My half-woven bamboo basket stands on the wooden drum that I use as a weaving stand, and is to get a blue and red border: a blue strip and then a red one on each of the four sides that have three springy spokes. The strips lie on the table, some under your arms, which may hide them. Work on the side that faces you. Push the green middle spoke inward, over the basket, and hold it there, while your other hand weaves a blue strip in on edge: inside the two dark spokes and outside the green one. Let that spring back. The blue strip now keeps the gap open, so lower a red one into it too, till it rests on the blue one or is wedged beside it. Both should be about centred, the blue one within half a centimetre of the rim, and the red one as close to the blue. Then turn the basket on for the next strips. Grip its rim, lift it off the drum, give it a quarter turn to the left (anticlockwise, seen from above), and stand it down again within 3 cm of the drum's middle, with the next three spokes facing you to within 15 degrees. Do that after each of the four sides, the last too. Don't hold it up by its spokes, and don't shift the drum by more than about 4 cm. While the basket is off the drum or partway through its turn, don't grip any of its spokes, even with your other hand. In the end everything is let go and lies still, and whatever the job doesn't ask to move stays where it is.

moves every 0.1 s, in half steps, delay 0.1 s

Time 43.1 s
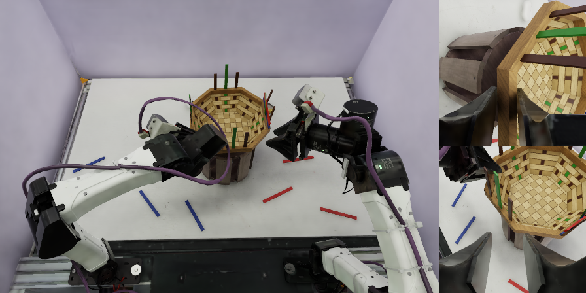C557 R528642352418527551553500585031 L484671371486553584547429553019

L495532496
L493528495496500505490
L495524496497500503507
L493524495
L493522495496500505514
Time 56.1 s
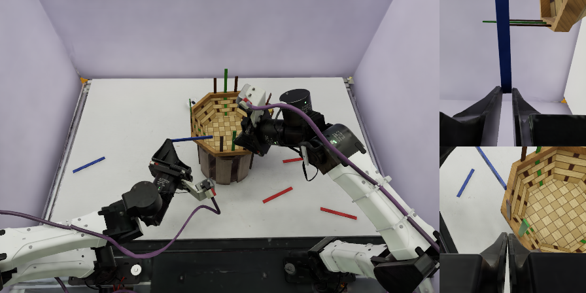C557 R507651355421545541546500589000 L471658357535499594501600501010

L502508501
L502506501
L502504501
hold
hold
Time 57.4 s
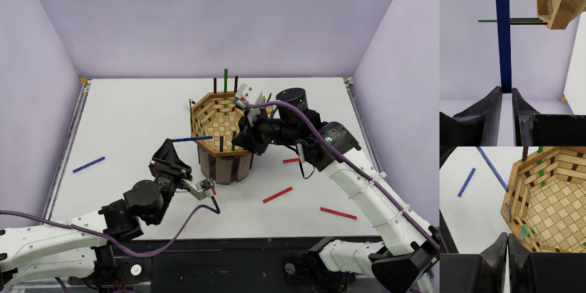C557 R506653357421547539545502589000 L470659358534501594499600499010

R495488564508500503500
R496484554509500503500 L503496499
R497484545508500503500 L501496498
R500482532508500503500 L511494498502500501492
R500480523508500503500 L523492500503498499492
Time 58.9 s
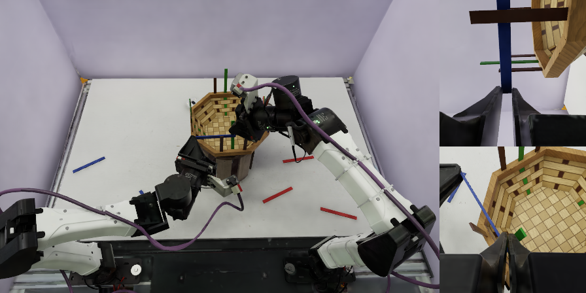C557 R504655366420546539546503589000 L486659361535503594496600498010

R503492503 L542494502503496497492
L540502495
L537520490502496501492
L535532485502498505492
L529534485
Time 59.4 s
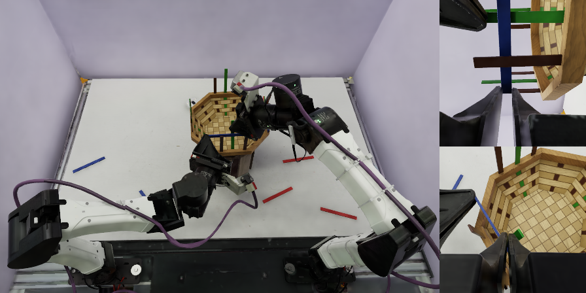C557 R505653367421545541546501589000 L495661362535503594495600498010

L522528484502498505492
L510516489
L503508491
L500502494
L498500493
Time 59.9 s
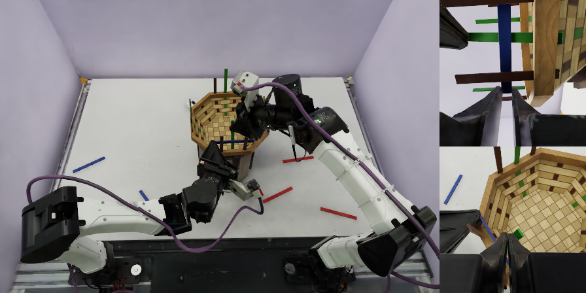C557 R505653367421545541546501589000 L498665361535504594494600498010

L500502494
L499504496
L499506497
L498508499
L498508499
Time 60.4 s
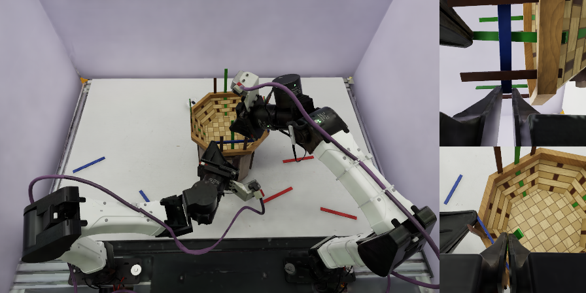C557 R505653367421545541546501589000 L498664360534502594494600500010

L500508500
L500508500
L500506500
L500504500
hold
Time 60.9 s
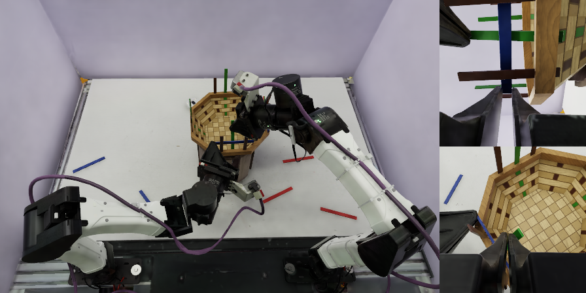C557 R505653367421546541546501589000 L498665360534503594493600500010

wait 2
L501504498
L501508496501502498492
L500514494
L500516494
L502514494501502498492
L502512494
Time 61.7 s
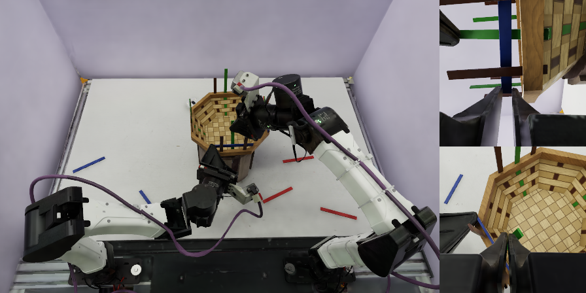C557 R505653367421546541546501589000 L498668359534504594492600499010

L503502497501502498514
L503498497501502498508
L499496497501500498506
L494500500500496500500
L497506484496498499500
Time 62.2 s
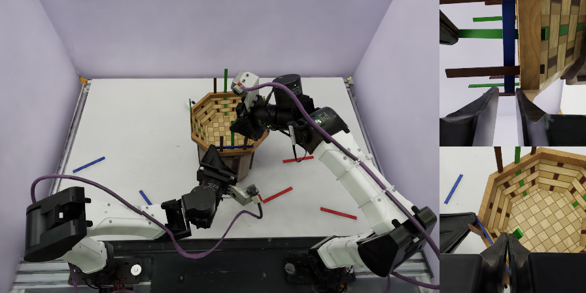C557 R505653367421546541546501589000 L498668359534502594493600500017

L501510466495498496500
R504498482498502499500 L501518460486502487500
R509496463496504499500 L495522465476502477500
R509486444496500499500 L482520479462500463500
R507484431496498499500 L473514486451498451500
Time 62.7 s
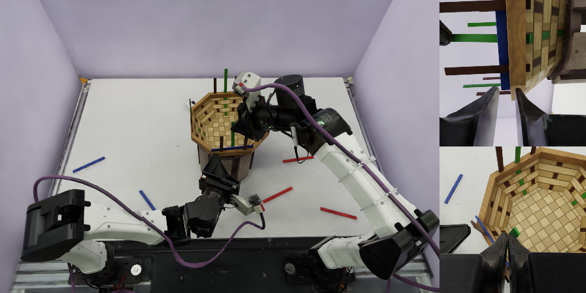C557 R506651365421545542547500588000 L500671353537507593497600494017

R514488437495492496500 L474508491442500442500
R524494449495490496500 L479502495436500435500
R541512474496486492500 L482502498432502434500
R551526488501480490500 L479504499429502435500
R574556513505476487500 L480506497427504436500
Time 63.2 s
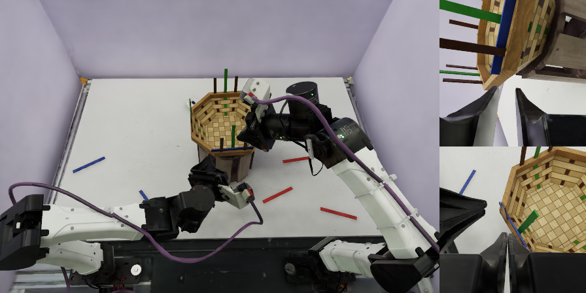C557 R510647355420544540543498590000 L495671352542522588529589464017

R586582526504472482500 L484504492427504436500
R599616537502470477500 L484498490428504434513
R603640540497470473500 L487494489428506433513
R603656544492468470500 L484490490432504434520
R606660543488466468500 L486482491438504436511
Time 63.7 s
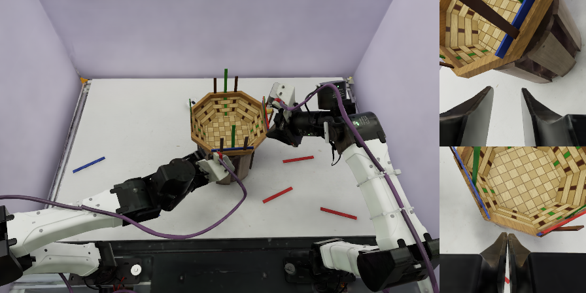C557 R531659365424552538538488592000 L490673354552537577556553436030

R607656539487464466514 L492478493446504443513
R611652534485462463506 L496474494453504447506
R612642533486460461511 L502472501461502455500
R617632536487458457500 L504470506468502459500
R620628538487458453514 L508468507479500469500
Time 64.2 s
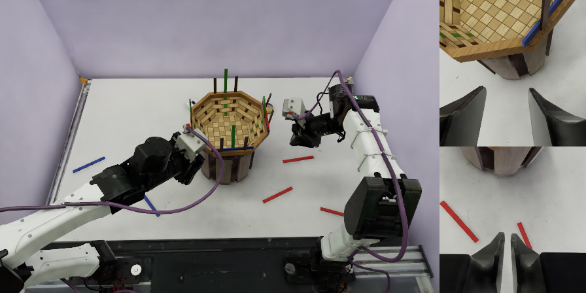C557 R553687377434571523521488597008 L485674356561543567568515429044

R621630536485456450509 L507468509485500476500
R615628529483458452516 L509470505493500483500
R608624525482460454510 L507472505498500489500
R591612519482466462511 L504472506499500491500
R578600514482472466500 L504472506501500492500
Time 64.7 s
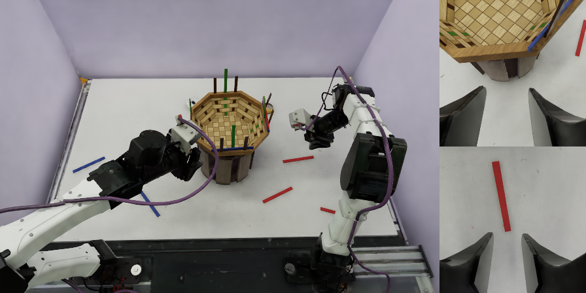C557 R574709389454588508497489599028 L485674357564543564570503429044

R554588504483478475500 L504472506501500492500
R537578498486484480500 L502472505501500492500
R518566485488488487500 L502476505502500494500
R505558479486492493500 L501486503
R497548473484494497500 L500496500
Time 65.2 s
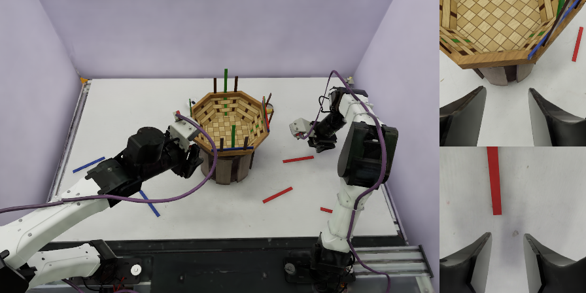C557 R583721393467594502485493599031 L486670358565540564570501429044

R495544466483496500500
R494540462480496502500
R492538461480496502500
R492536461480498504500
R490536461480498504500
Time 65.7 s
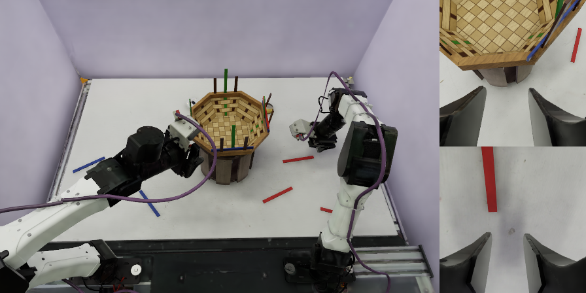C557 R584722394469595503484492598031 L486670358565540564570501428044

R492532463482498504500
R492520470486498504500
R494506481493498502500
R497498490
R497496497
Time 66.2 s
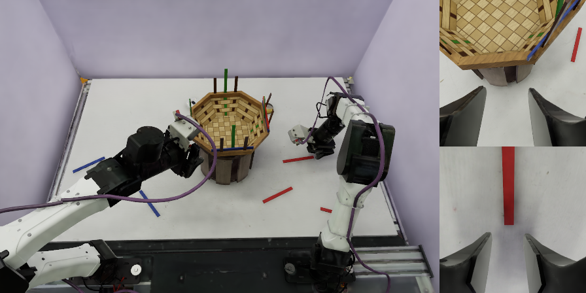C557 R583727390468594495483500599031 L486670358565540564570501428044

R498494499
R499494502
R499494504
R499494504
R499494504
R499494504
R499494504
R501494504
R501494504
R501494503
R499504508
R498514512504502499500
R498518512
R499522510
R498524506
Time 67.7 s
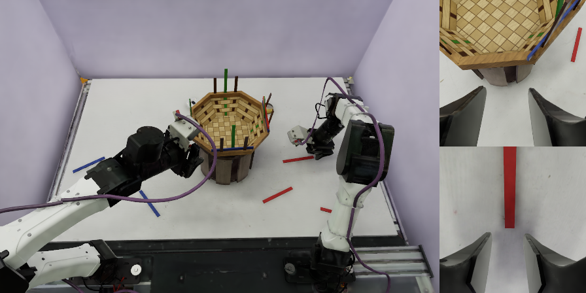C557 R583728390468594495483500598031 L486670358565541564570501428044

R500526506
R501526504
R501526504
R499526502497502501500
R499524502
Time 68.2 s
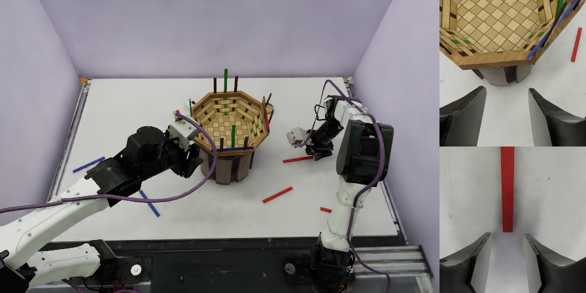C557 R583730390468595496483498598031 L486670358565541564570501428044

R499520502
R499518502
R499518502
R499518502
R499518502
R499518502
R499516502
R499514502
R499508504
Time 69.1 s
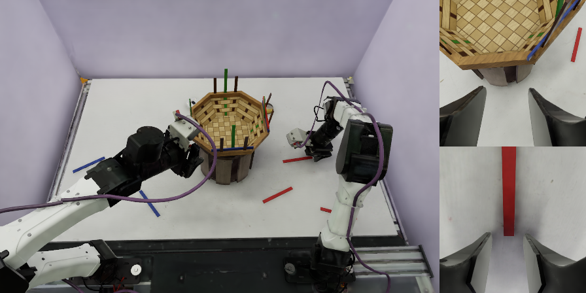C557 R583731390468594495483500598031 L486670358565541564570501428044

R501502504
R499502504
R501500504
R501500504
R501502504
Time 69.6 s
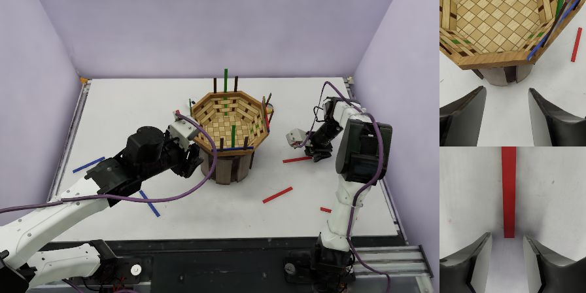C557 R583732389467594494483500599031 L486670358565541564570501428044

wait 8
R500504500
R500506500
R500506500
R499506497
R499506497
R499506497
R499506497498500499469
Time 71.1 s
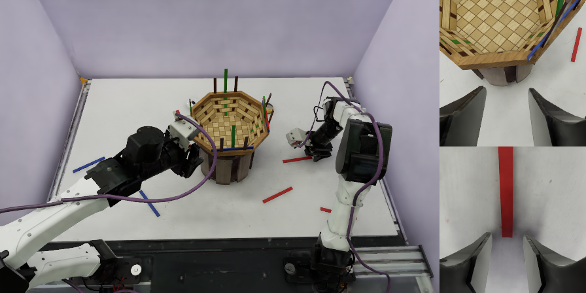C557 R583732390467594495484500599031 L486670358565541564570501428044

R499506496498500499469
R500506494496500499478
R500506489496500499491
R500506489496500499491
R500506489496500499491
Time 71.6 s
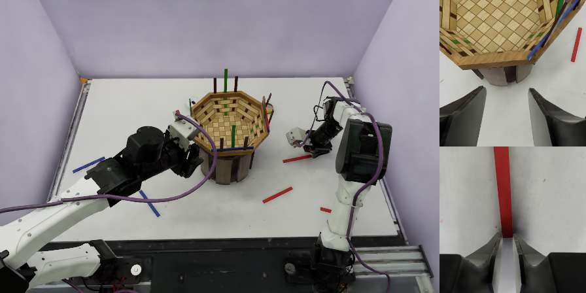C557 R583732391467594497484498599010 L486670358565541564570501428044

R500486489
R498468489497500501491
R486440478506502502491
R475414468513504505491
R457374441524504504491
R443338427536506506491
R433320419547506506491
R430322414549508506491
R431338412548510508491
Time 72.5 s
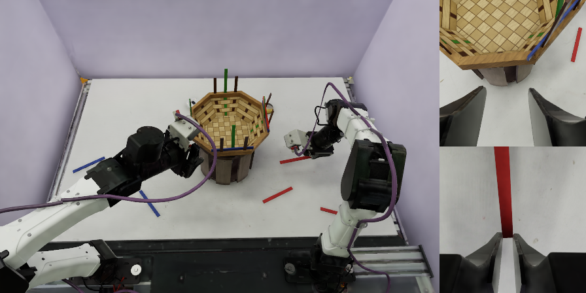C557 R575712379466594511484483597010 L486670358565541564570501428044

R434348411546512508491
R436352416551516507491
R440352418556520505491
R447348428567524502491
R458342443577530499491
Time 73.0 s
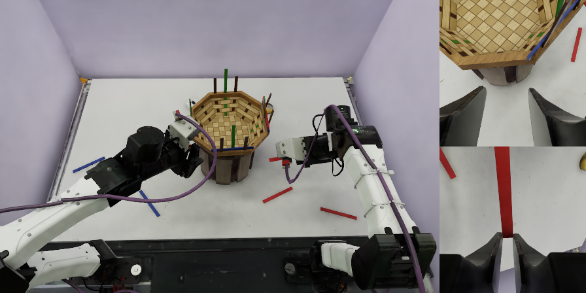C557 R560684364464584542487451586010 L486670358565541564570501428044

R456336461588532503491
R455330476597532506491
R445340483597524513491
R443344488595520518491
R446364498585518523491
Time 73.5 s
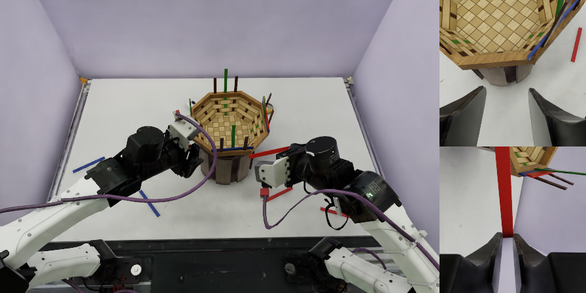C557 R541658353459553574484416551010 L486670358565541564570501428044

R453374503579516528491
R464394513572514531491
R468406519565512531491
R478436533557512531491
R480454540550510528491
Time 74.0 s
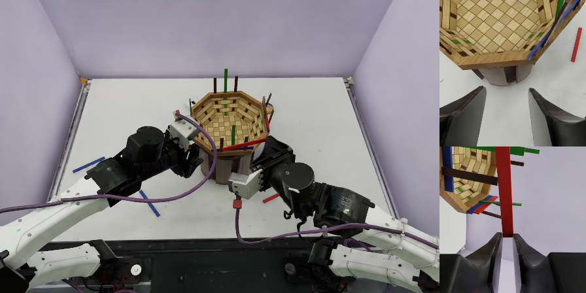C557 R525649353453521586487402517010 L486670358565541564570501428044

R491472537538512524491
R503476533529512521491
R514458520524510521491
R524450510520510522491
R525444502516508520491
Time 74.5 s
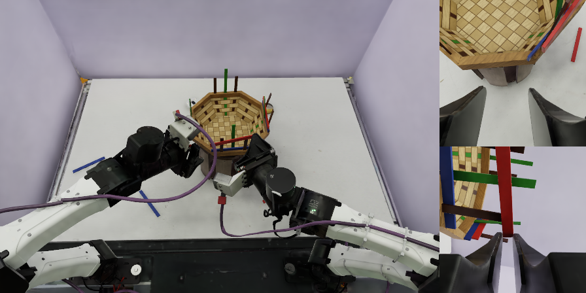C557 R519655359454510588488401505010 L486670358565541564570501428044

R525450500512508519491
R525458500511508517491
R525460500510508514491
R525464500508508513491
R523474500507506509491
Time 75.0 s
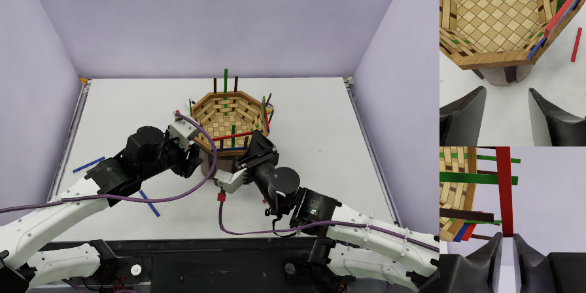C557 R519650359455504589493400501010 L486670358565541564570501428044

R515484501504504506491
R506496500
R499506502
R497508501
R496508501
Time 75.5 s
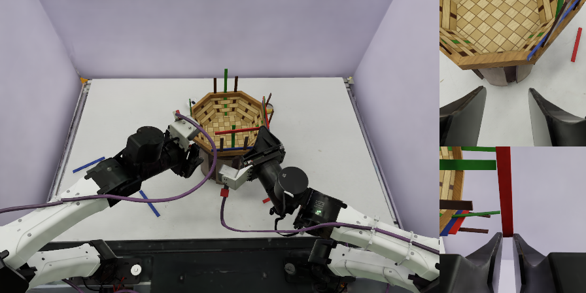C557 R522647359457499590498400498010 L486670358565541564570501428044

R496508501
R496508501
R497508501
R498506499
R498504499
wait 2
R496504505499500504491
R494508511499500508491
R494518513500500511491
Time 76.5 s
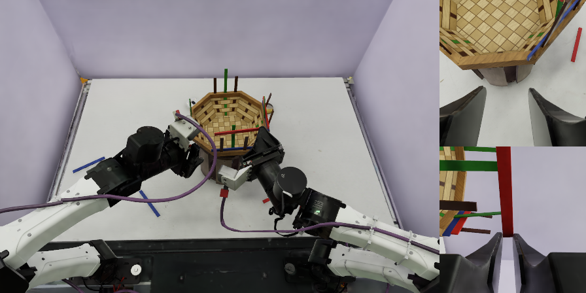C557 R522648360457500590497400498010 L486670358565541564570501428044

R497524509502502513491
R495532502502500513491
R494534498504500514491
R493542495503498516491
R490552492504498514491
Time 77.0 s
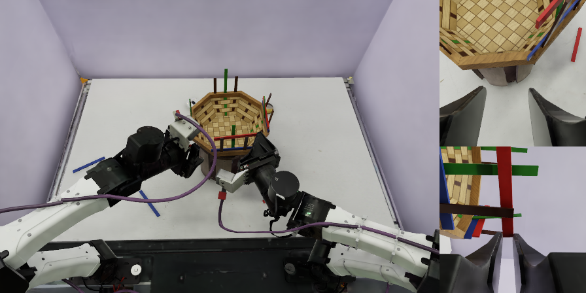C557 R521657362459501591496400499010 L486670358565541564570501428044

R490546492502500511491
R490534492500498511491
R492506493502498511491
R496492494502498511491
R496492494500498511491
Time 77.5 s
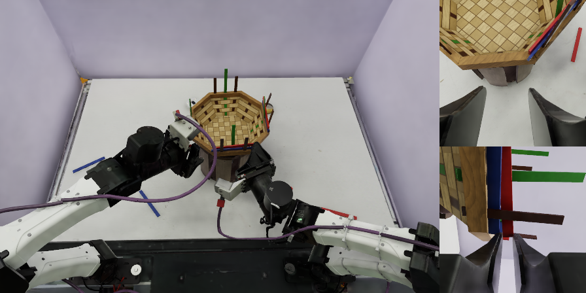C557 R521667361459502591495400500010 L486670358565541564570501428044

R496492494501498509492
R496492494501498509491
R496492494501498509491
R496492494501498509492
R495494496502500507491
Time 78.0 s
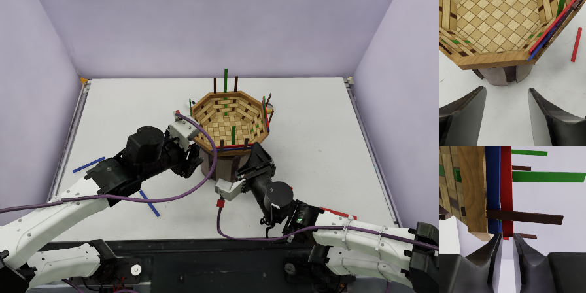C557 R520667361458501591497400500010 L486670358565541564570501428044

R497496497
hold
hold
R501504503
R501504503
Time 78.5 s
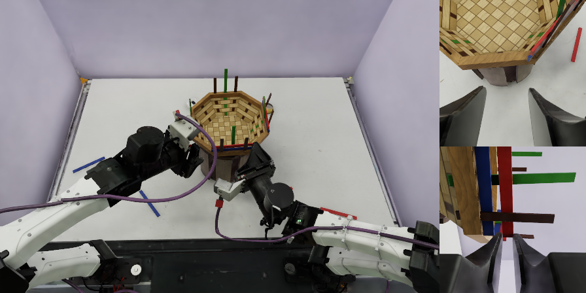C557 R520665360458498591501400498010 L486670358565541564570501428044

R501504503
hold
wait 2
R502500501498500499508 L492502493484510499500
R500498500 L484504486469522498500
R500498500498500499514 L457490515452518492500
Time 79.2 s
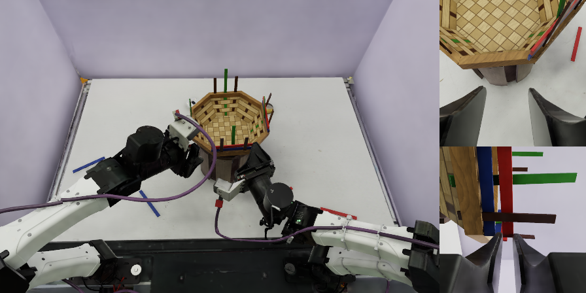C557 R520666360458499591500400499010 L485671358565542563569499428044

R500496500498498499507 L446468540445514483500
R506496502498502499500 L436462575438502472500
R510498501499506497500 L432470591433494466500
R506502483496502501500 L447484598429490460500
R505506468493500502500 L460488603430488459500
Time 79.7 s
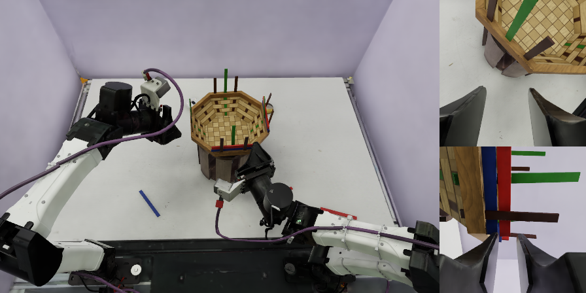C557 R520667360459500591499400500018 L468666377566552555574472439044

R506512460483496511500 L494490595435494461500
R505522461473490518500 L522490588439502464500
R510524472458490530500 L564494577445512468500
R510518478447488537500 L592498570450520472500
R499494478437486548500 L607502556462522476500
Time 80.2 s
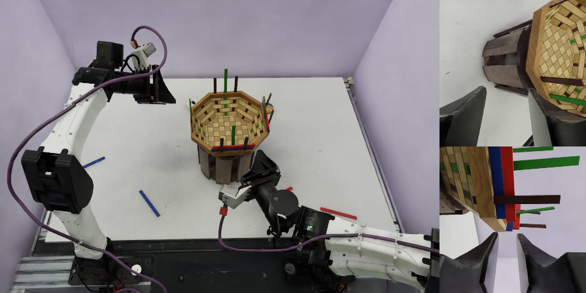C557 R522668354456506590509401511018 L465666404571555543570442459044

R491474478432482555500 L615504546471524479500
R491466478427482557500 L606510518483520483500
R488472475425480557500 L592510503490516486500
R483474469423476556500 L569514479491514490500
R480470466423474556500 L555506481497514490500
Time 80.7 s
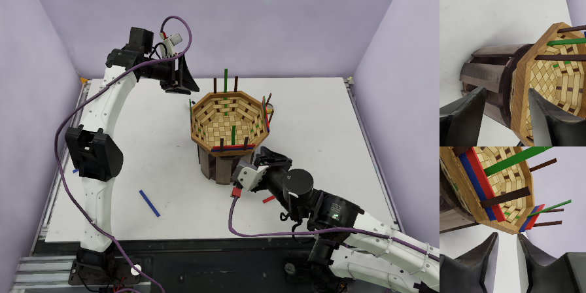C557 R523660353446519582539419544018 L482669415579553531562433459044

R481462464425474557507 L545516482496516492500
R479460463425474557507 L538526477494520494500
R482460466430476554511 L536524476496520494500
R484458467433478553507 L535524478496520494500
R488456466443480548507 L530518481496516494500
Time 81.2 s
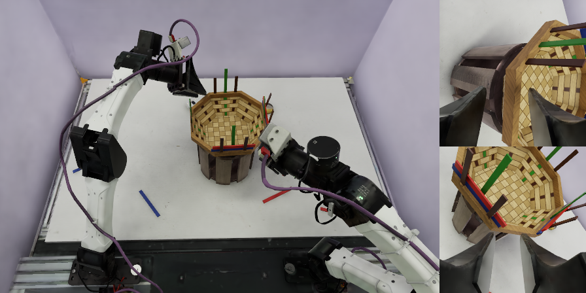C557 R524652353434528570558459571027 L487671413581552527559432457044

R490454467451482544500 L525514483498514495500
R492456470460484537500 L520510486498512495500
R497456473467488533500 L519508488498512495500
R499460478477490524500 L519504488498512495500
R501466484486494516500 L519504488498512495500
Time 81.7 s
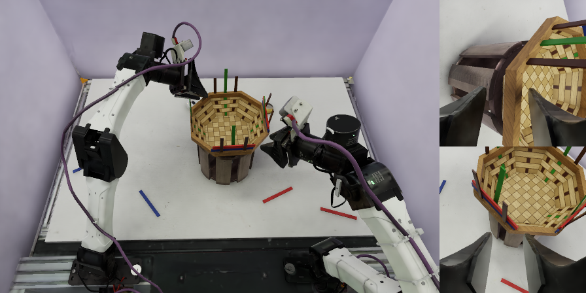C557 R526646352426529561562492578031 L488673412582552525558431456044

R497472484492492510500 L517502489499510496500
R495476485497492508500 L513496488499506497500
R496480486499492504500 L505490491
R498480489501494504500 L499492496
R498480489 L496492499
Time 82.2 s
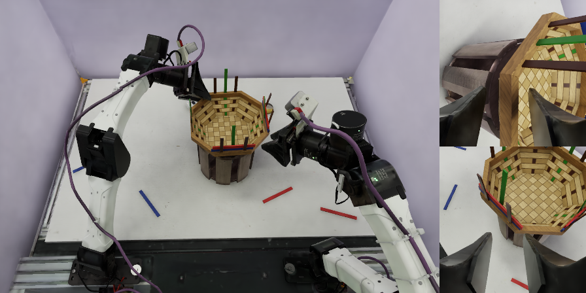C557 R526645351425528559562499579031 L491674411584551520554429454044

R497478490 L496496499
R497480490 L496498501
R498486495 L496498501
R499496497 L496498501
L497498501
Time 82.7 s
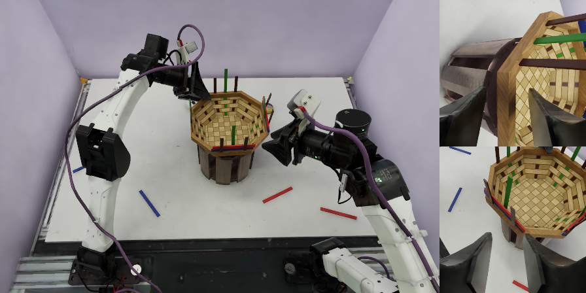C557 R526642350423526558560499580031 L491674410584551520554429454044

L497498501
L497498501
L497498501
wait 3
L505506498502500501500
L510512495503502499500
L510510495
